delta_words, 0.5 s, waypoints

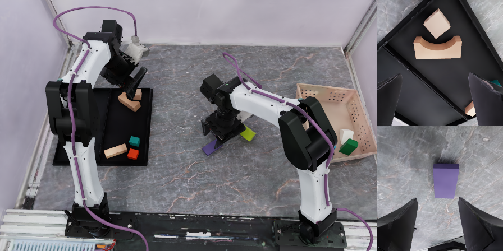R 68 906 466, -2 100 3, 58 4 -82, 53. L -232 850 636, 19 95 23, 79 0 -62, 83. Camera 955, -1 87 50, 100 1 0

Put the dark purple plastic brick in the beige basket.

R right 4 down 35 near 7 tipnear 2 tipright 1 open 1 L right 0 tipaway 0 open 1
